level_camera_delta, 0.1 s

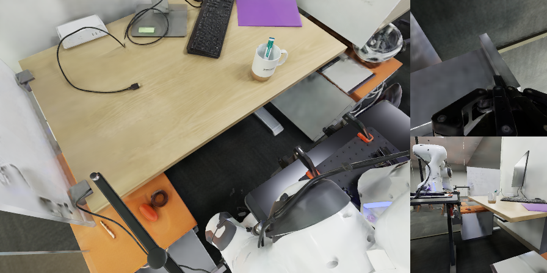R 81 990 -46, -32 87 -38, 37 -25 -89, 0. Camera 676, 1 89 45, 100 -1 0

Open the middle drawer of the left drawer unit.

R506507504501500499499
